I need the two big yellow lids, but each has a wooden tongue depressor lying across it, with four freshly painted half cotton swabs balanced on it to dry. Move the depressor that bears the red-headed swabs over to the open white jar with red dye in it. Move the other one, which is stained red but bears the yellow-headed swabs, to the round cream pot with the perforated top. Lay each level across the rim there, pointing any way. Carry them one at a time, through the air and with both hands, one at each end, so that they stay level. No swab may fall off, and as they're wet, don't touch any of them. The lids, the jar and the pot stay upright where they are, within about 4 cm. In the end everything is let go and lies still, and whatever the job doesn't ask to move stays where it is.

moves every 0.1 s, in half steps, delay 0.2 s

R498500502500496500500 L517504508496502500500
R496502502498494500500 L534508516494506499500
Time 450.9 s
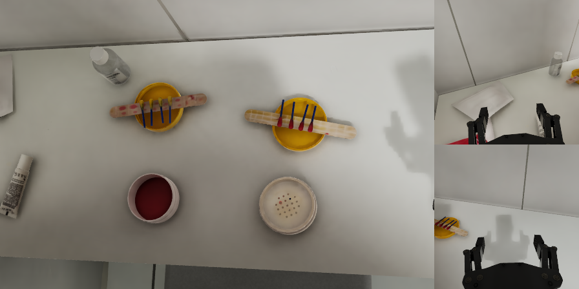C571 R534653280480526595598499521072e522601148 L369651288530525592595500470072e367602155

R497504504498492498492 L557508525492510499492
R493504507498488498492 L566512528490512499492
R495504507498488498495 L564508526492512499494
R495504507496488499495 L562508527492512499495
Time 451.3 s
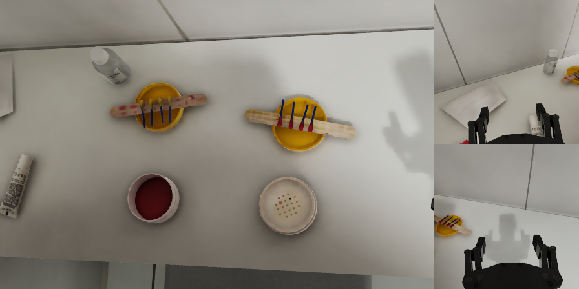C571 R532653281475527593596499527066e525601149 L378654292534532589594497465066e364605158

R493506507496488500500 L568510528490512499495
R493504509496488499500 L574508529490514499500
R497504504498492498500 L551502520494510499500
R495502507498490498500 L551502520494512501500
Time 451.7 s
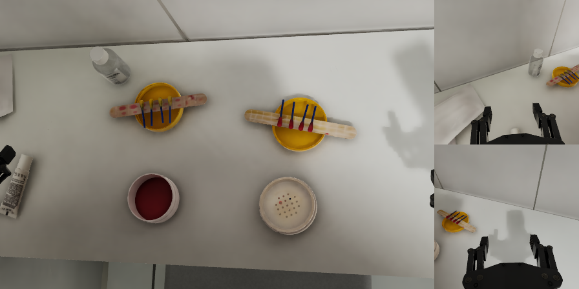C571 R530654282467530589594499535061e531602151 L391657297541539583591494458061e358611164

R493506507498486498500 L561508523490516501500
R491504509498484498500 L574504527490518501500
R495504507498490500500 L549500520496512500500
R493504507498490498492 L553498518496514502492
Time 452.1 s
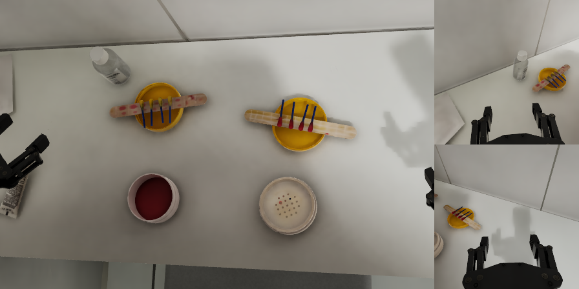C571 R528655283460532586591499542061e535602153 L400659300547544577587492452061e353616172

R491506507496486499492 L563506519491518505492
R487508510496482497495 L573504523491522505495
R493504509498488498500 L547500518494514503500
R491506509498488498500 L546502516495516507495
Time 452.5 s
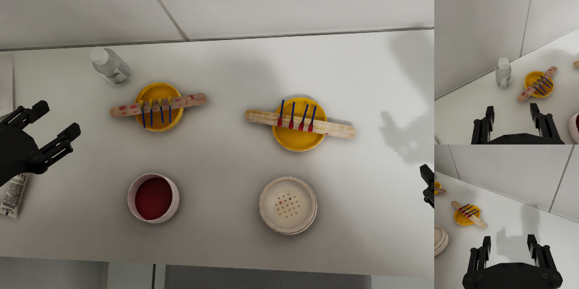C571 R526656284452534581586499552054e541603157 L413660304555550567580490441054e349624185

R487510508496482499500 L560506515491522509495
R487508510496482497500 L562500517493522509500
R487508512496482497492 L564500516493524511495
R481510510496478497492 L570502514492530515500
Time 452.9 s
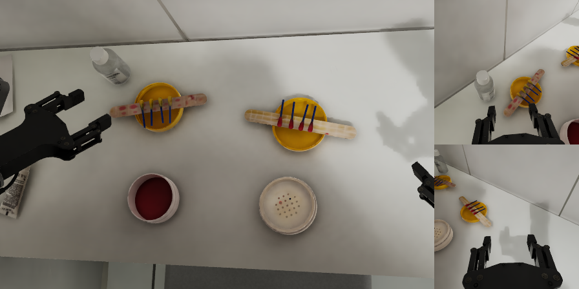C571 R524657286444537574580499560054e547604162 L424661307560557556573490432050e346630201

R489508509498486498495 L546498513497522510500
R489508509498486498495 L544496511499522512495
R483510508496482497500 L553504506494528519500
R481510512495478495493 L561498507497532523493
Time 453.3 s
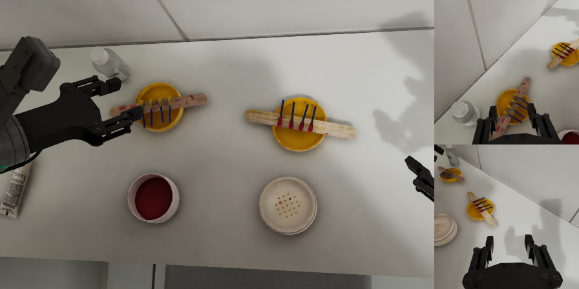C571 R521659287436540566572499570045e554604169 L435662308563565543561493421045e347632220

R481510512496478497500 L557498507499534522495
R483512512498480496494 L555498501501534522493e509464620
R483510512498482496500 L551500504501532522495e514456615
R483510510498480496493 L544502501501532524493
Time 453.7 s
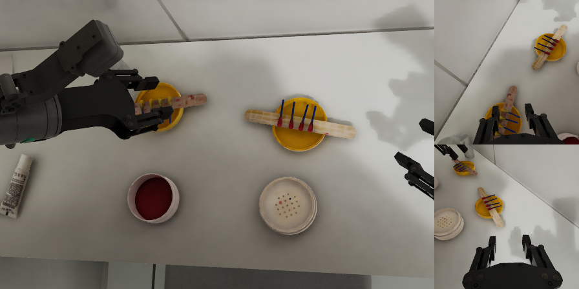C571 R517661290428543555561499580038e560604178 L447663308560575526542498409037e349630241

R483510510497480494495 L544502501501532526495
R483510512497482494500 L542502499503532526500
R483510510498482496500 L542502499503530526500
R483512510498482496500 L538504497501530528500
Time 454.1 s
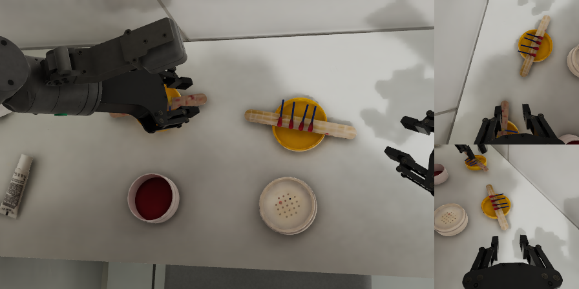C571 R513663291423546544549499587032e565604187 L456664307551585513520503402031e355620262

R483510512500482496500 L538504497501530528500
R483510512499484494500 L534506498504528530500
R485510512499484494500 L532508496504526530500
R491506507500490498500 L519504504504516520500
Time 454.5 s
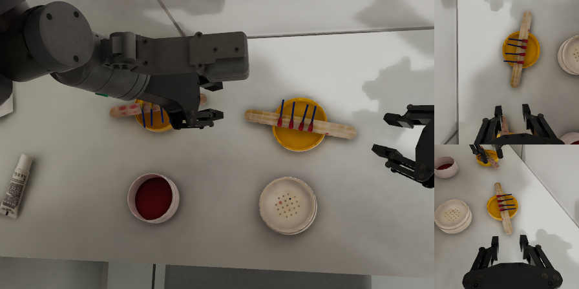C571 R509666293420549534538499592032e568605195 L464665305536593503498504400031e366608278

R495504509500492498500 L514504502502512516500
R493506505500492498500 L516506498500512518500
R491504507500492498500 L520504498500512518500
R495504505500494498500 L514504502502510514500
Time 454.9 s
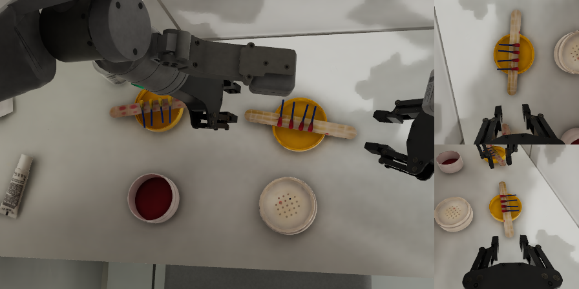C571 R507667294418551527531499595032e568606200 L468666304523597501487504401031e377597286

R495504505500494498500e506494519 L510504503501508512500e540460515
R494504503e506492519 L510504501499506512500e540460513
R497504504500494498500 L509502505502506514500
R497504504500494498500 L510504501501506512500
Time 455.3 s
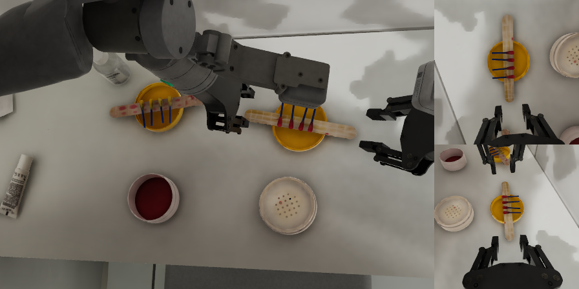C571 R506668295418552524527499596032e569606203 L471667303514599499481502402031e386591289

R495502505 L510504499501506510500
R496502502 L504502501501504506500
Re503494508
Re505494507
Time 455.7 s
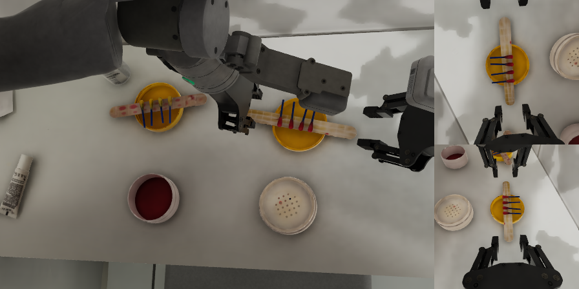C571 R505668295418553522525499597032e569606205 L473667303507600499477501403031e392587290

hold
hold
hold
hold
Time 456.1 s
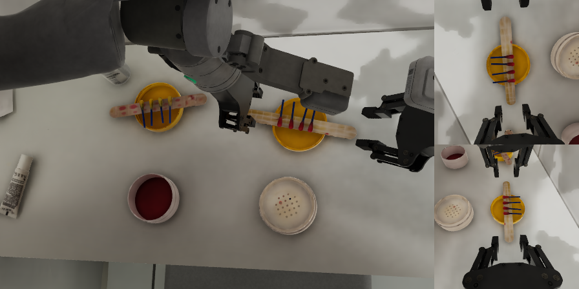C571 R505668295418553522525499597032e569607206 L473667303507600499477501403031e393587290

hold
R484512504 L500514500
R473520507 L500524500
R473518507 L500526498
R481516506 L502524498
R485518506500498500500 L502524498
R486518504 L500522496
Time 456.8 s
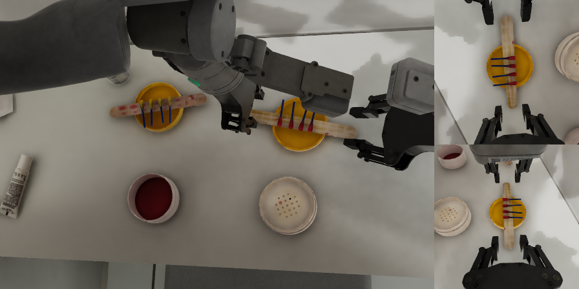C571 R501672297418553522525498597032e567610207 L473671304507600500477501403031e393588290

R488512503e499504512 L500518496
R490510501e501498508 L500514498e506494501
R494510501 L500514498e506492501
R498510502 L499512504
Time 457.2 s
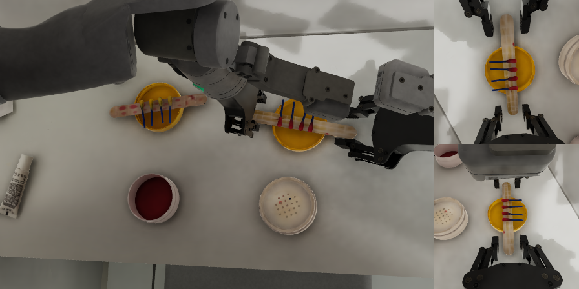C571 R498675297418553521524499597032e566612209 L473675303507600499477500403031e394590290

R496512500 L500514500
R496510500 L500514498
R496506500500500500495 L500510498498498500495
R498502500500500500495 L500504498498498500495
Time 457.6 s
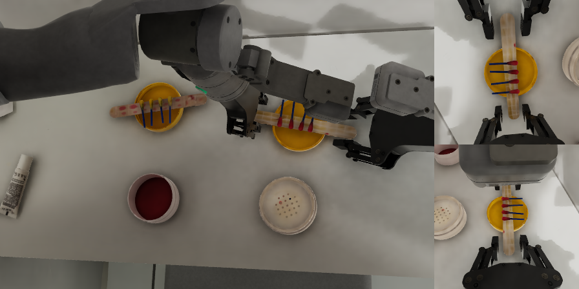C571 R498677297418553521524499597032e566612209 L473677303507600499477501403031e395590290

R500502500500500500491 L500502498500498500491
R500502500500500500491 L500502496500500500491
R498500498500500500491 L501500496498500500491
R498500498500500500491 L502500498498500500491
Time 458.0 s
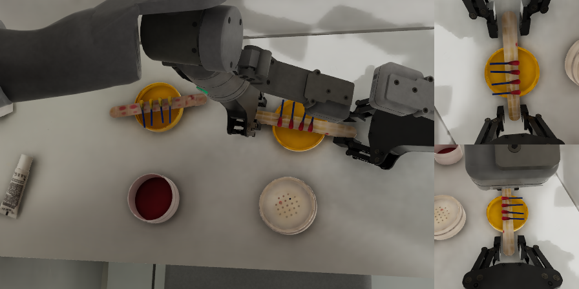C571 R498677297418553521524499597021e566613209 L473678304507600500478501403021e395590289

R498500498500500500491 L500500500500500500491
R500500500498500500493 L500500500502500500492
R500500500498500500493 L500500500500500500495
R500500500500500500495 L500500500500500500495
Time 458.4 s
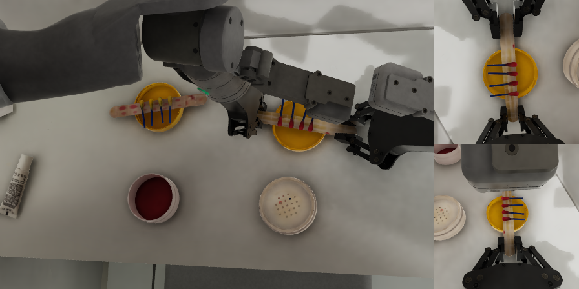C571 R498677297418553521524499597015e566613209 L473678303507600499478501403016e395590289

R500500500500500500506 L500500502500500500506
hold
hold
hold
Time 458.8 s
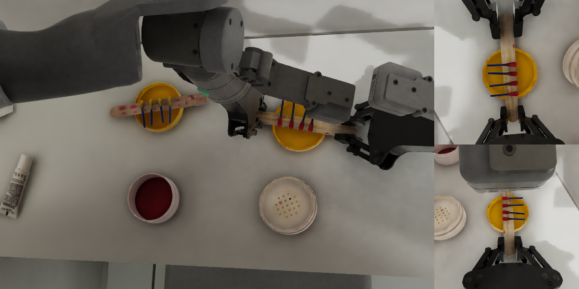C571 R497677297418553521524499597015e566613210 L473678303507600499478500403016e395590289

hold
R500494500 L500494500
R500486500 L500486500
R496472499 L496472499
R491462495 L491462495
R470462484 L468462486
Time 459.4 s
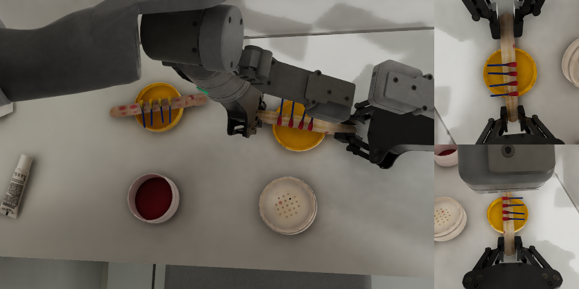C571 R497674297418553521524500597016e567612209 L473675303507600499478500403015e393589290

R448466474502502500500 L449466478
R436480468 L436480472500502500500e435472498
R435492466500502500500 L436490470500504500500e435474496
R440496467 L440496471
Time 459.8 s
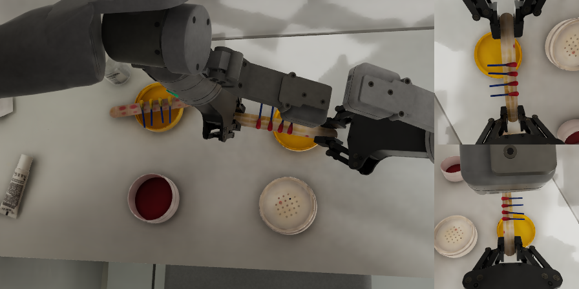C571 R489668294418553522525499597015e568609206 L464669299507600499478501403015e385585290

R437500465 L438498469
R433500464500502502500 L434500468500504500500
R433500464 L434500468
R435500464 L434500468e441474481
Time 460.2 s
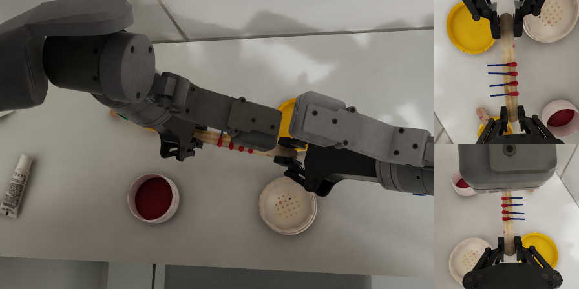C571 R478668288418553523527498596015e567610204 L454669295507600499476501403015e374583288

R433500466500502500500 L434500470500502500500e441468479
R434498468 L434500472
R440498469 L438500471498502502500
R448500474498502500500 L449500476
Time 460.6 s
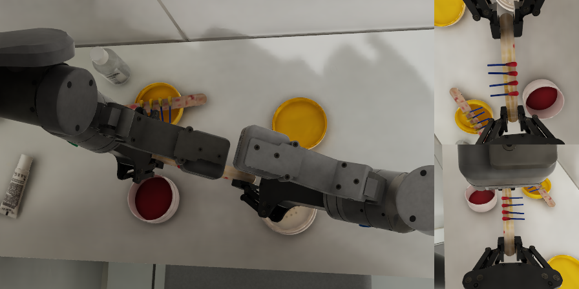C571 R463668281419553525528499596015e564614201 L439669288507600499474501404015e361579284

R457500479 L457500481500502500500
R466498482 L464502486e474474483
R476498487 L475500491e487472490
R481498492 L479500494
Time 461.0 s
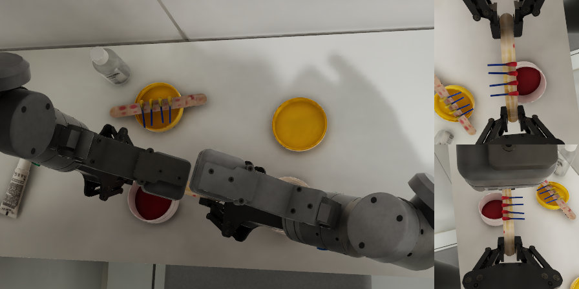C571 R455669277419553525529500596015e561618200 L431669284508600498472500404015e354576280

R483500492 L481502494
R483500492 L483504494
R485500494 L485502496e496478497
R487500494e489510491 L485502496e500474496
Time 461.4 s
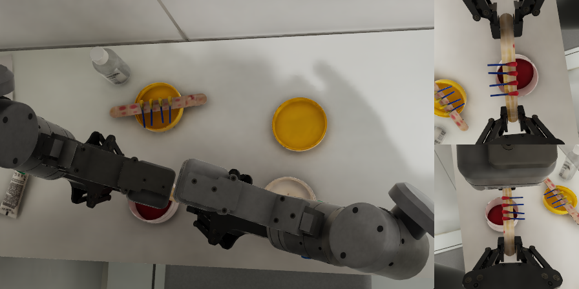C571 R452669275419553525530500596015e559620200 L428669282507600498472500404015e351573278

R487500494502502502500e489510489 L486500498502502502500
R487500492 L485502494
R491500495 L489502495
R496498499 L494500499
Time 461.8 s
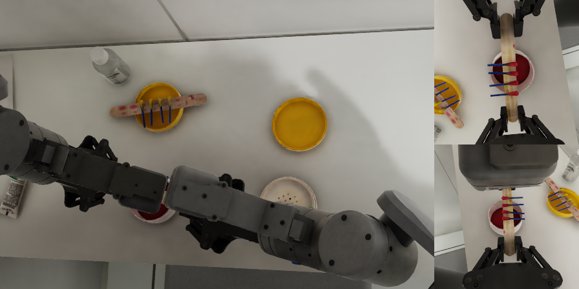C571 R449669274419553526530499595016e558621199 L425670281507600499472501404015e351570277

Le504486501
Le504488501
hold
hold
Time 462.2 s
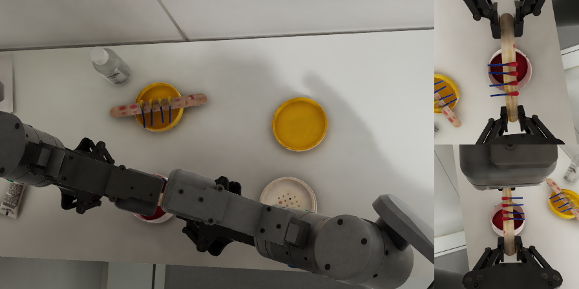C571 R449669274419552526530499595015e558621198 L425670281507600499472501404015e350569277

hold
R500508500 L498508500
R500512500 L498514500
R500514500 L500516498
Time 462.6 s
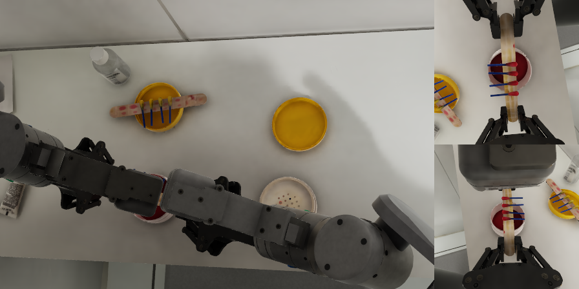C571 R449669274419552526530499595015e558622198 L425670281507600499472501404015e351569277

R500514500 L500514500e511490507
R500516500 L500514500e513486508
R498510500 L498510502
R500508502 L500506500
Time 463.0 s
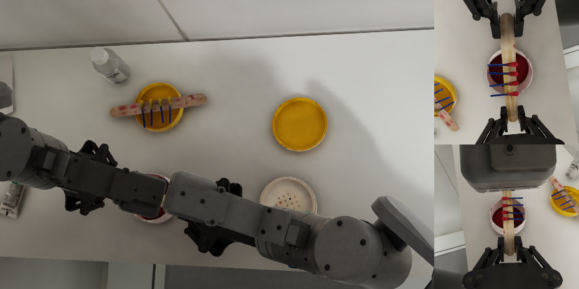C571 R449672274419552526530499595015e557622198 L425673281507600499472501404015e351569278

R500508502 L500506502
R500506500 L500504500e508488503
R500504500 Le508488503
hold
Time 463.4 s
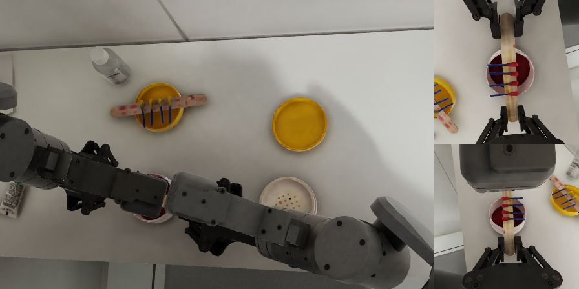C571 R448673274419552526530499595015e557623198 L425674281507600499472501404015e352568278

hold
R502504500
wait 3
R502502500500500498515 L502502500498500500515
R502502500500500498515 L502502500498500500515
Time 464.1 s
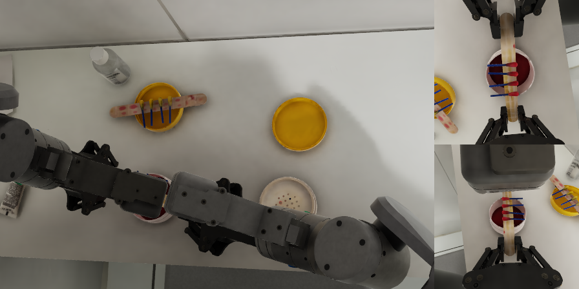C571 R448673274419552526530499595015e557623198 L424674281507600499472501404015e353567278

R500500500500500500511 L502500500500500500511
hold
hold
hold
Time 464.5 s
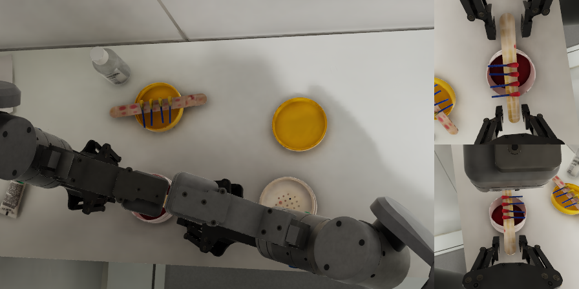C571 R449673274419553526530499595029e557622198 L425674281507600499472501404029e353567279

hold
R500488500 L500488500
R500476500 L500478500
R504468514500496500500 L501468512502496498500
R505464528500492500500 L501464522504492498500
R513470555502488500500 L501470538508486497500e495474491
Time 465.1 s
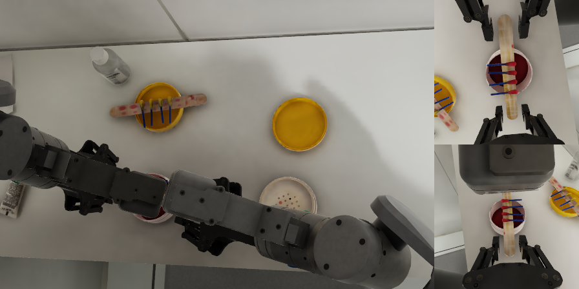C571 R448670274419553525529500596029e557623201 L425671281507600498473500404029e353565278

R519480570504484498500 L500478548508482497500e497480494
R516488563504488498500 L497488543508486499500
R512492561502488500500 L499494542508484499500
R512498565500484500500 L500496548508480497500
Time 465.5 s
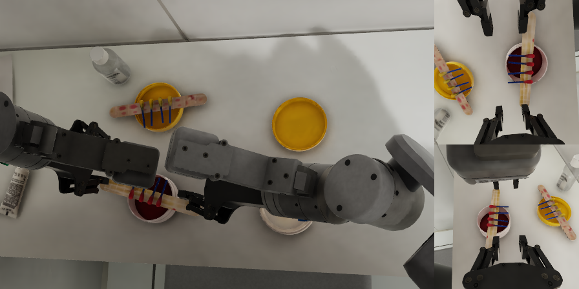C571 R451665285417553518520498598029e557624211 L424666289508600504482505402029e352562276

R514498569502486500500 L500498546506482497500e504494501
R514498567504486500500 L499502544506482499500e511490505
R513502561502486500500 L498502547508484501500
R513502559502488500500 L497502541508484499500
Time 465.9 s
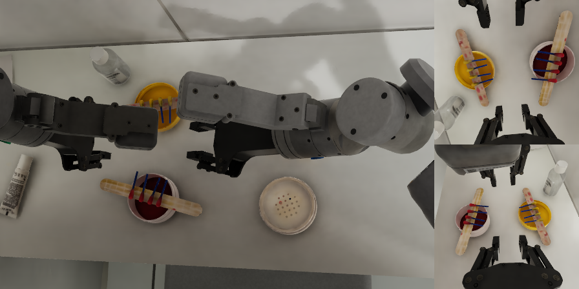C571 R454665296415553508508499600029e554626223 L425666297509599509495509401029e351563276

R507502543502492500500 L501502526506488499500
R506504534502494498500 L501504522504490500500e515484504
R505508526500492498500 L500504520502492500500e519474506
R505508524500494500500 L495502525504494501500
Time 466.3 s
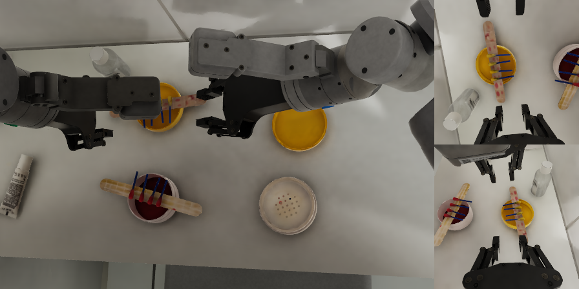C571 R456666305415553503502498600029e551626233 L425666302509599513504513401029e353563277

R502506520500496500500e503484528 L496502519504494500500
R502506514e507482525 L500504514
R506506513502496498500 L499504510502496500500e513484504
R505506511 L499502512e515482504
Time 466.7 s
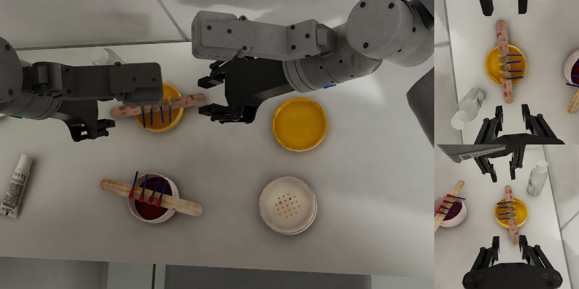C571 R456667308415553500498498600029e550625238 L424667306508598516508515401029e355560278

R503504512500496500500 L496500515502496502500
R501506510e503486522 L498502514
R499504508e504486516 L499502508
R504504503
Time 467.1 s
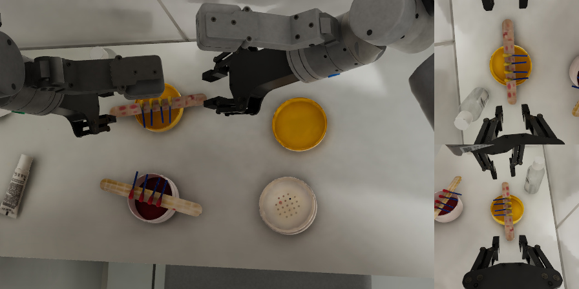C571 R456667311415553498496497600029e550624240 L424667308507598516510516402029e357559279

hold
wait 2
R486514498 L502514502
R473522495 L502524500
R471520493 L500522498
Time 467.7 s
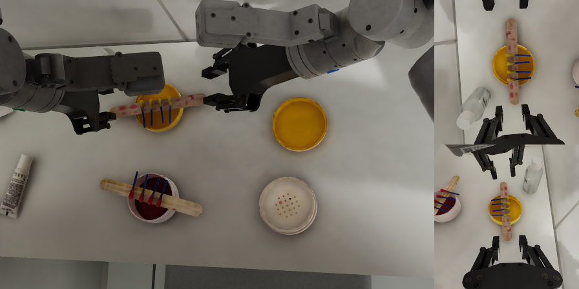C571 R457668311415553498496497600029e550623242 L424668308507598517510516402029e357559279

R479518494 L498520498
R483518496e495498509 L498520502
R485518496e497496510 L498520500
R490516497 L498516500
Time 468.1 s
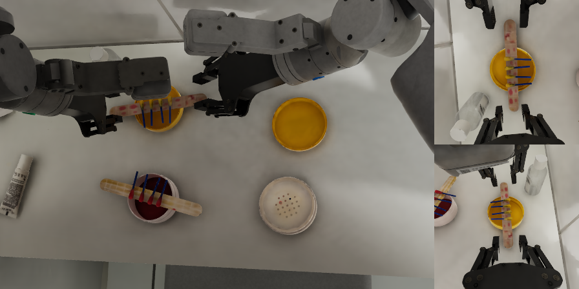C571 R452672310415553498496497600029e548624243 L425672308507598517510516402029e358562280

R492510501 L498512500
R492510499 L498512500
R494512499 L498514500
R494514499 L498516500
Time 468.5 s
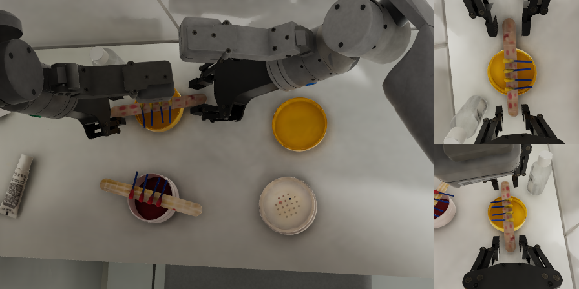C571 R450674310415553498496497600029e547624244 L425674308507598516510516402029e358563281

R494510499 L498512500
R496506499500498500495 L498506500502500500495
R498502498500498500495 L498502500502500500495
R498500498500500500491 L498502498500500500491
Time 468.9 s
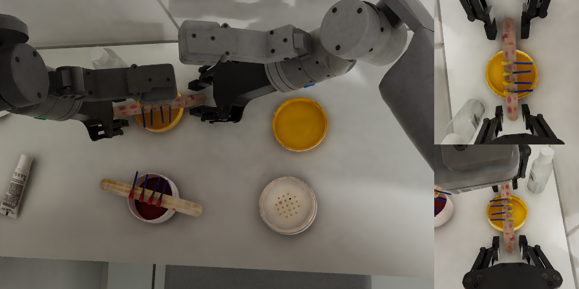C571 R450676310415553498495497600028e547625244 L425677309507598517510516402028e359565281

R498500500500500500491 L498502498498500500491
R498500498500500500491 L498502498500500500491
R498500498500500500491 L498500500500498500491
R498500498500500500492 L500500498500500500492
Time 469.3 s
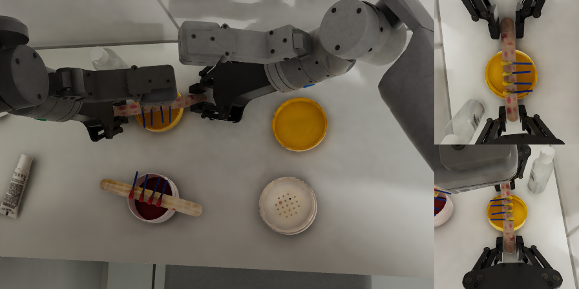C571 R450676310416553497495497600017e546625244 L425677309507598517510517402017e359565281

R500500500500500500493 L500500498500500500493
R500500500500500500495 L500500500500500500495
R500500500500500500495 L500500500500500500495
R500500500500500500506 L500500500500500500506
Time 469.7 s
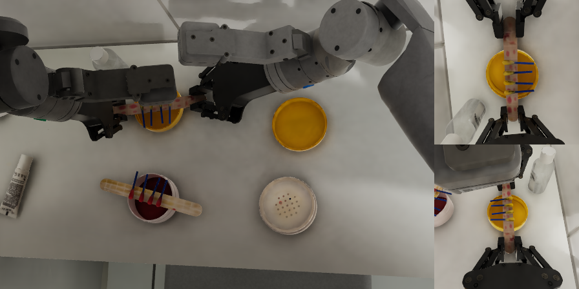C571 R450676310416553497495497600015e546625244 L425677309507598517511516402015e359565281

hold
hold
hold
R500494500 L500492500
